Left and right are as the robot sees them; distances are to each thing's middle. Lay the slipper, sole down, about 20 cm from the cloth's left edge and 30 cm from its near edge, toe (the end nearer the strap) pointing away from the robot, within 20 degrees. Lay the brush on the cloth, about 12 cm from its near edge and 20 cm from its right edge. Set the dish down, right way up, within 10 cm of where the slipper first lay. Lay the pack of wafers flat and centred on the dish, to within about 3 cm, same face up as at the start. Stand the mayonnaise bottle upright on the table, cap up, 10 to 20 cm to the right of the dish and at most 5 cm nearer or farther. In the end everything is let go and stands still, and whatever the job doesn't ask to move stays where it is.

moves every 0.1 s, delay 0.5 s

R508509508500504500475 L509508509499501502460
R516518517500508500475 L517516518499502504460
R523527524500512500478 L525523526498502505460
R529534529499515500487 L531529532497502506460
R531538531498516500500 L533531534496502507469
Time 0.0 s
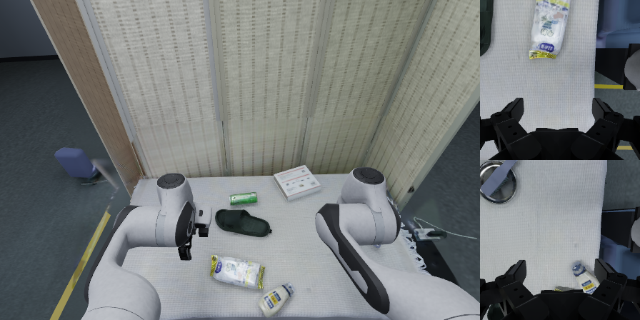C546 R576702348502600502500502400084e574619229 L451706347498600496498496400084e449618233

R531538532498516500500 L532531535496502507480
R531536533499515499500 L531531536496502508489
R531534534499515499500 L530530537496502508500
R530533533499515499500 L530529537496502507500
R531533533499516499500 L530530537497502507500
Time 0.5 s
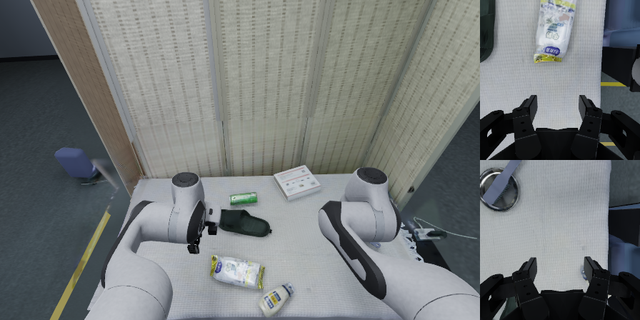C546 R581709354501600502488502401060e574617236 L458712353493600496496495400043e451616242

R532534534499516499500 L531531537497503507500
R531534534498516499500 L530531536497503507500
R531535534498515499500 L531531536497502507500
R531536535498515499500 L532531537497502507500
R531536534499515499500 L532531537497502507500
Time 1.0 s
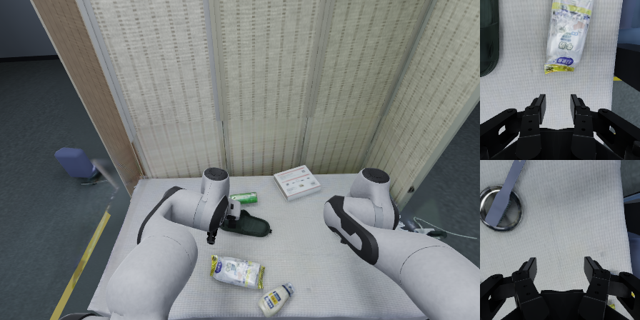C546 R591721364500600502471502404060e574613253 L469722364484598492493491401032e454612262

R531536534499516499500 L532532537497502507500
R531537534499516500500 L532532537496502507500
R530536534499516500500 L530532535496502508500
R530536535500516500500 L530531534496502508500
R529536536500516501500 L530531534496501509500
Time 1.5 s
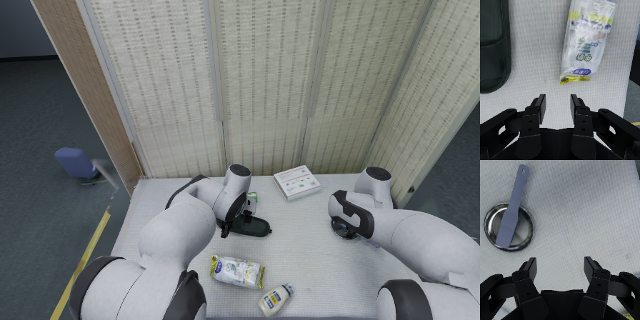C546 R602733375500600501453501412060e578612273 L480733376476596491490488401032e457615284

R526535534500515501500 L529529532496501508500
R520528527500512501500 L522522526496501507500
R518525524500511501500 L518519523497501506500
R515521521500510501500 L514516520497500506500
R514519520501509501500 L512514518498500506500
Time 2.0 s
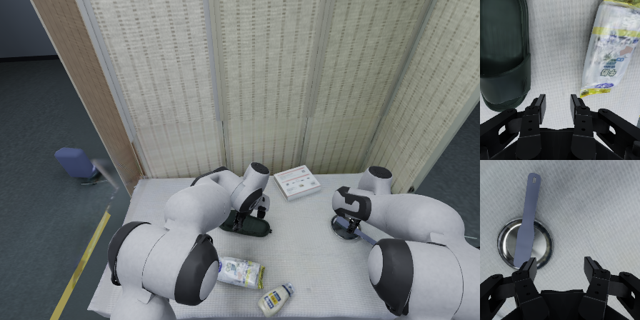C546 R611742384501600500440501420060e581616288 L490742387469595489488485402032e461621301

R513517518501509501500 L511512516498500506500
R511516515501508501500 L509511513499500505500
R509514513501507501500 L507510511499500505500
R508513512501506500500 L505509510499500505500
R508512511501506500500 L504508510499500505500
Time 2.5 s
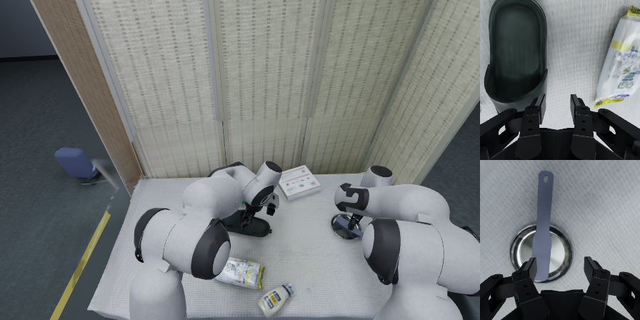C546 R617750391500600499432500427060e585620299 L497748394465593487487482403032e465629314

R508511511501506500500 L504508510499500505500
R508511510501505501500 L504508509499500504500
R506509509501504501500 L502506507499500504500
R504508507501504501500 L500505505499500504500
R503507505501503500500 L498503503499500504500
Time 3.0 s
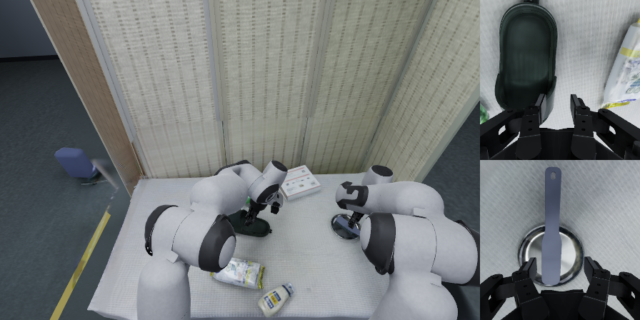C546 R620754394500600499427500431060e586623304 L501751398462592487487480403032e468633319

R502506504501503500500 L498502502500500504500
R502505504 L498502502500500503500
R502505504 L498502502500500503500
R502505503 L498502502
R502504502 L499502501
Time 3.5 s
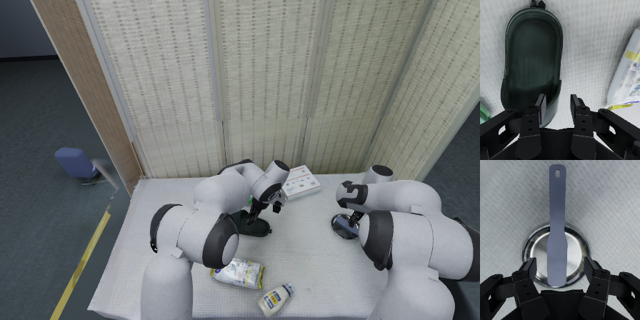C546 R621755396500600499426499433060e587624306 L502753399461591486487480403032e469636321

R501502501
hold
hold
hold
hold
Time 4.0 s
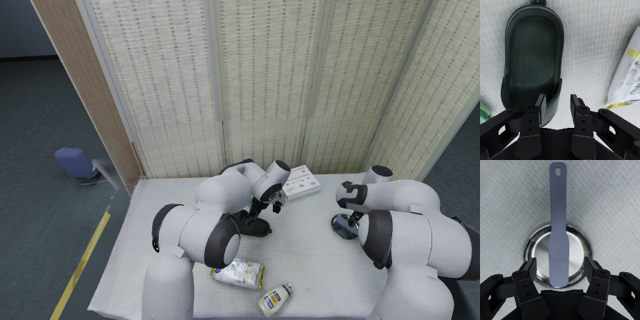C546 R621756397500600500425500434060e587625307 L502753400459590486487479403032e470637321

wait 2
R498511501 L495511497
R497523502 L490523496
R496532503 L486532494
R495537504 L486536494
R495534504 L488534494
R496524505 L493523496
R496517506 L495518497
R497513506 L496514498502501498500
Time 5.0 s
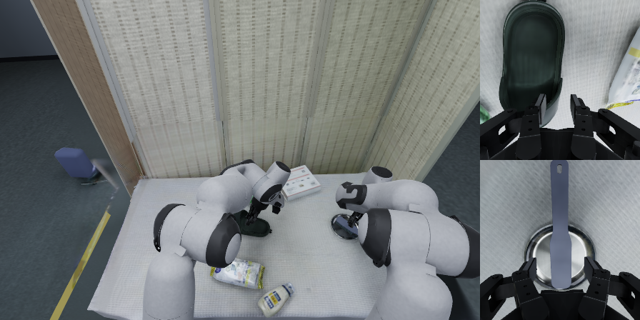C546 R622760397500600500424500435060e587626309 L500756399458589485488478403032e470638322

R497511506 L496513498502501498500
R497512505 L496514498502501498500
R496512505 L496514497502501497500
R496512504 L496514497501500497500
R496512504 L496514497501500497500
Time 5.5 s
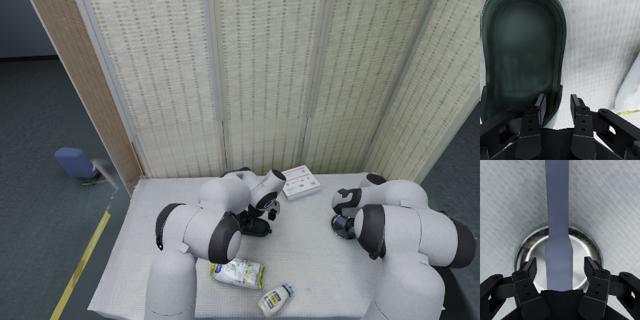C546 R621769397500600500424500435060e589631315 L496765398457589485488477403032e470640325

R497510504 L496512498501500497500
R497507504 L498510499502500497500
R498505504 L499507499502500497500
R498503504 L500505499502500497500
R497502504 L500505499502500497500
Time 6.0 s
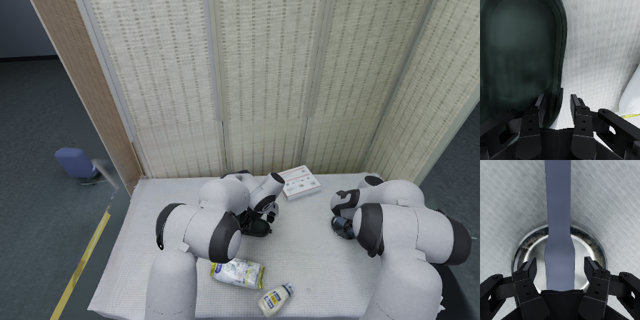C546 R620773398500600500424500435060e589632317 L495768397456589485488477403032e470641325

R497502503 L500504499501501497500
R497502503 L499503498
R498502502 L499501498
R499502502 L499499498
L499498498
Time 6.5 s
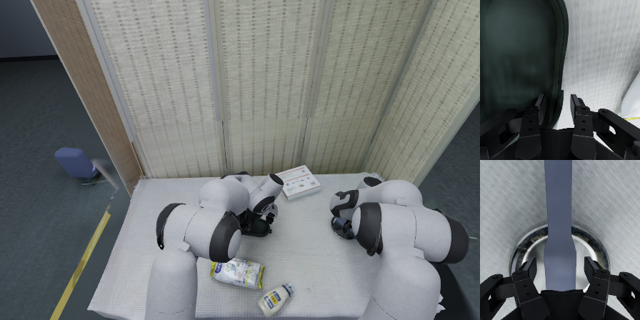C546 R620774398500600500424500435060e589633318 L494770397457589485488478403032e470641326

L500498498
L500498498
L500498498
hold
hold
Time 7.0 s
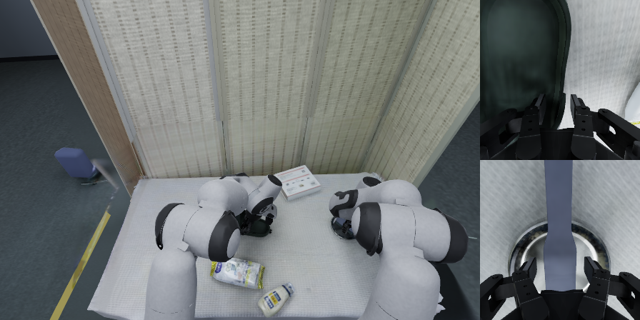C546 R620774399500600500424500435060e589634318 L494771397459590486487479403032e469641326

hold
hold
hold
R500499499500499501460 L501500501500500500468
R500499499500499501460 L501500501500499500468
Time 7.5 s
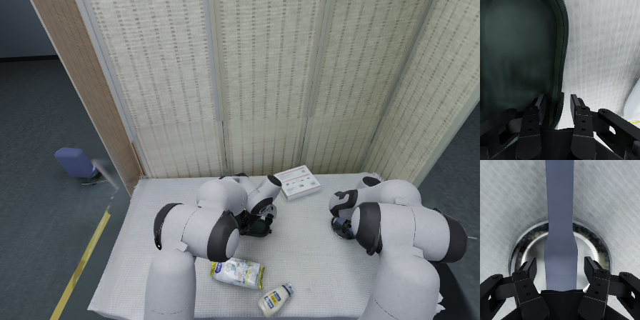C546 R620775399500600500424500435060e589634318 L494771397459590486487479403032e469641325

R500499499500499500460 L501500501500499500471
R500499499500499500460 L501501500500499500481
R500499499500499500461 L500501500500499500489
R500499499500499500465 L500501500500499500491
R500499499500500500465 L501501500500499500492
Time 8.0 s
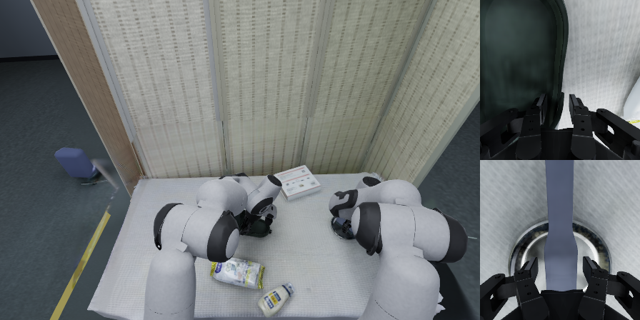C546 R620775399500600500424500435044e589634318 L494771397459590486486479403015e469640325

R500499499500500500465 L501501500500499500492
L500501500500499500492
hold
hold
hold
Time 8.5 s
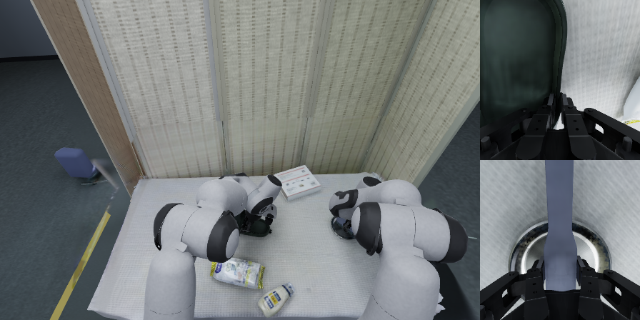C546 R620774399500600500425500434035e589633317 L494771397459590486487479403008e469640325

hold
R500485499 L501487500
R500471499 L501473500
R500458498 L500460501
R499449496 L500448501
R499459493 L499456500
R499473491 L499469498
R500488490497500500490 L499483497
R500498489496500499490 L498492495498502501493
R500501489496500499490 L498496495498502501493
R501500492 L499496495498502501493
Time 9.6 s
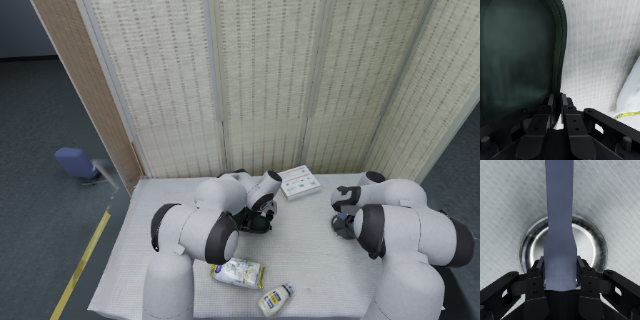C546 R620762402499600503425501434035e588630314 L495760398459590487489481403008e468637322

R500498496 L499496497
R499497499 L500496498
R498497500 L499496499
R498497501 L499496500
R499498501 L499497500
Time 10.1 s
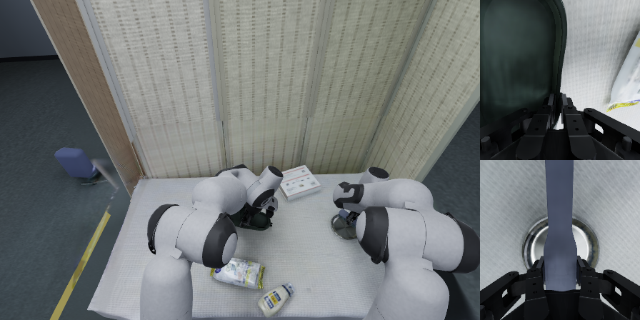C546 R620761399499600500425499434035e587627311 L494758397459590486488480403008e468635320

hold
hold
hold
hold
hold
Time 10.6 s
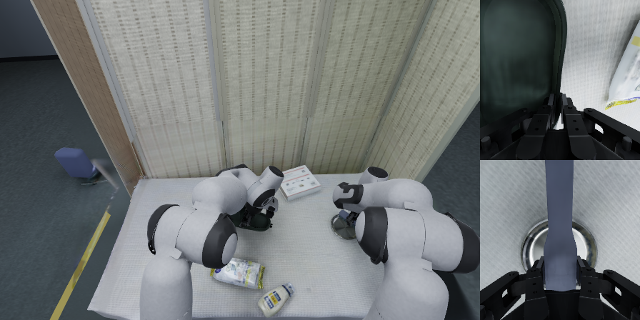C546 R619760399500600500425500434035e587627311 L494757397458590486487479403008e468635320

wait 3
R500501493500499500490 L486500499500505499493
R501501485500497500490 L471501497500509499493
R501501478501496500490 L457501495501513499493
R502499482501497500490 L463500497502511500493
R502498481502496500490 L461499496502512500493
R504498481503495500490 L460499497502514500493
R504498479503494500490 L455499497503517500493
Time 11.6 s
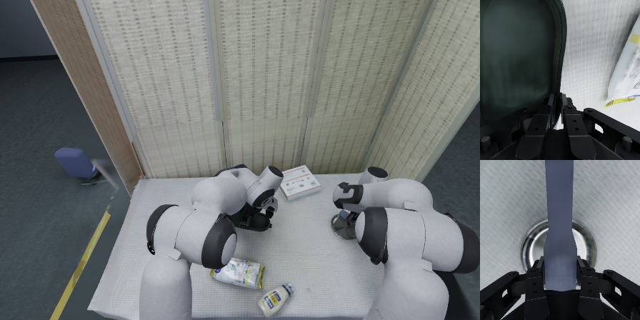C546 R619761397500600498425499434035e587626310 L491757396458590486483477404007e466633318

R505499484503494500490 L465500498503513500493
R505499483503494500490 L462499496503513500493
R504499482504494500490 L461499496503514500493
R504499479504494499490 L456499496503517500493
R504499484504495499490 L466499498502513500493
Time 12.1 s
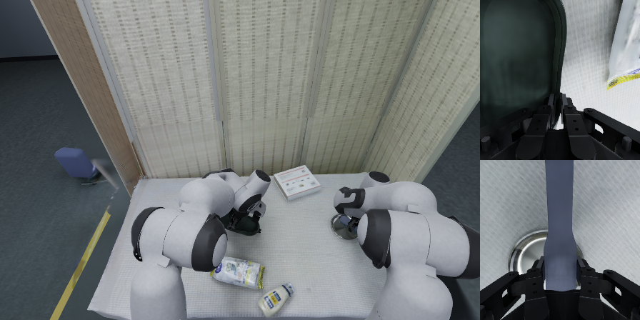C546 R619761390499600497426497433035e587624307 L478757394457590491471477407007e461629314

R504498483503495499490 L463498497502513500493
R505497482503494500490 L462498498502514500493
R505498479503493500490 L457498498502517499493
R506498484504494500490 L467498498502513499493
R506498483504495499490 L464498497502513499493
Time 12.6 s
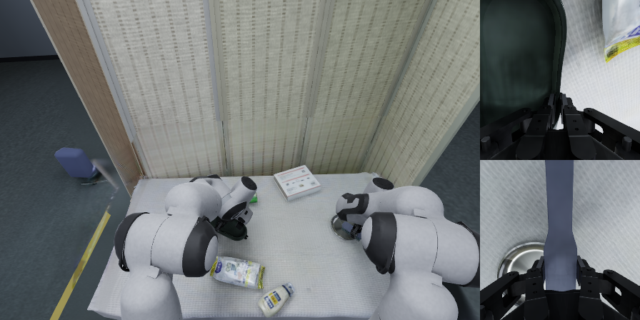C546 R619761382499600497429497430035e586622302 L462758392456590498457477413007e456624309

R505498482504495499490 L463498497502514500493
R505498479503494499490 L458498497502517500493
R505498485503495499490 L468498498502513499493
R505498484503495499490 L466498497502513499493
R506498483504494499490 L464498498502514499493
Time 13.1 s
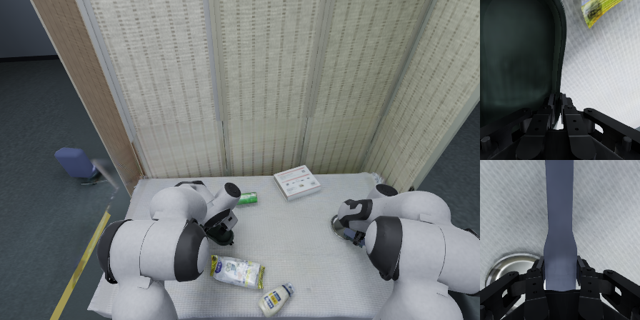C546 R620761376499600497432497427035e586620298 L449758390457590504446477419007e453621304

R506498480504494499490 L459498498502516499493
R506498484504495499490 L468498498502513499493
R506497483503495499490 L466498498502513499493
R506497482503494499490 L465498498502515499493
R506497480504494499490 L460498498502517500493
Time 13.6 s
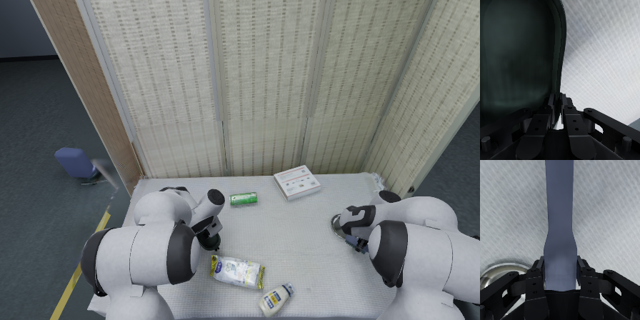C546 R620762369499600497434497425035e586618294 L435758388458590511434477428007e448619301

R506497485504495499490 L469498498502513499493
R506497484504495499490 L466498497501513499493
R506497483503494499490 L465498498501514499493
R507498480503494499490 L459498498501516500493
R507498485503495499490 L468498499502512500493
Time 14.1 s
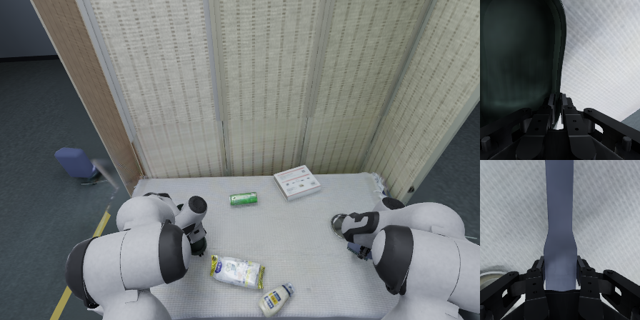C546 R620762361499600497437497422035e585616290 L421758386460590518423478440007e444618298

R507499484504495499490 L466500498501513499493
R507500484504494499490 L465501499501514499493
R507501481504494499490 L460502499501517499493
R507500486504495499490 L468504500501513499493
R507503488504496499490 L464505501501513499493
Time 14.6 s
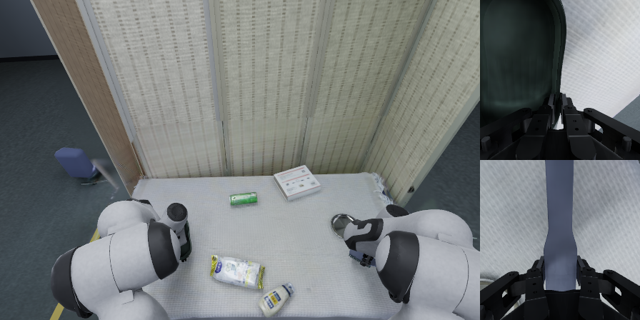C546 R620762354499600496440496420035e585615286 L406757384463590523415478451007e439618297

R507506490503496499490 L461506503500515500493
R507510490503495499490 L456506504500517500493
R507508493503496499490 L464506505501513500493
R508512496503497499490 L464513505501512499493
R509515499503498499490 L467518506501512499493
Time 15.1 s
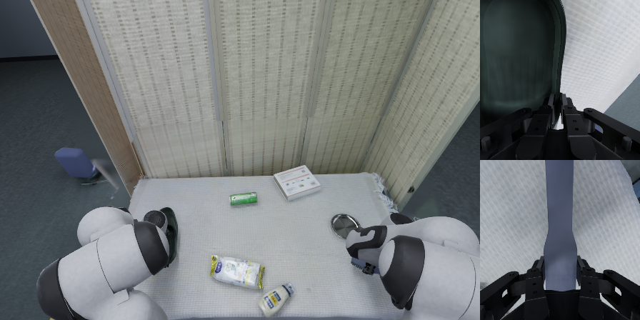C546 R620764347498600497443497418035e585614283 L394756380467590528409479463007e434619296

R509517501503498499490 L469522507500513499493
R509516502503498499490 L474521507500511499493
R509516503 L481523507501508500493
R508515504 L490523509501506499493e497522537
R508514504 L495523511501505500493
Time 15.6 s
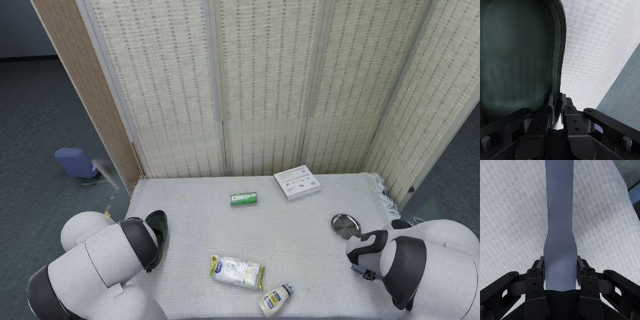C546 R620767344499600498445497416035e585615284 L380758379472590533405479478007e428622298

R507513505 L498522512501503500493
R507511506 L499520512
R507511506 L498518511500503502493
R507510506 L496516508500503502493
R507510506 L494514506500503502493
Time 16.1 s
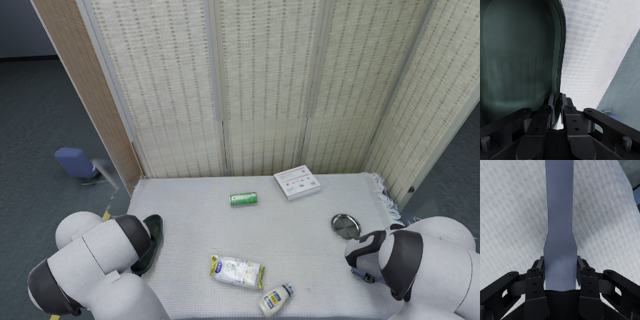C546 R620770343499600498446498416035e586616287 L375763377476590535403480484007e425626306

R508509506 L494512505500503501493
R508508507 L494508505501503501493
R508506507 L495505507501503501493
R508505507 L494503508501503502493e501507509
R508505507 L495502508501502502493
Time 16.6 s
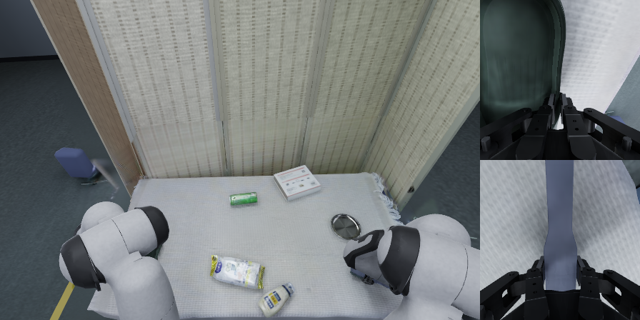C546 R620772342499600498446498416035e587616289 L375768379476591535403480484007e430631314

R508505507 L497502508
R507505506 L500504506
R506504505 L501504505
R504502504 L500503504
R502501503 L498501502
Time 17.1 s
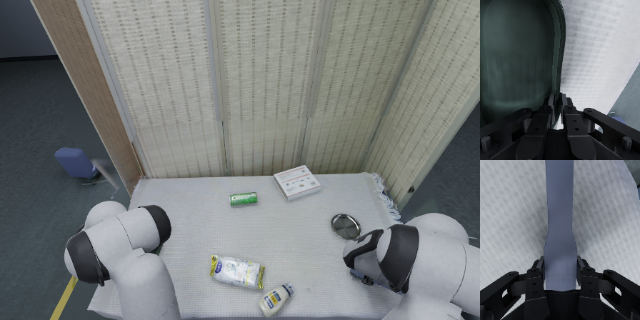C546 R620773343499600499446499416035e588617291 L374770379475590535403479485007e430632317

L497501501
L497501501
R499498499 L497500500
R499498499 L498500500
R499498499
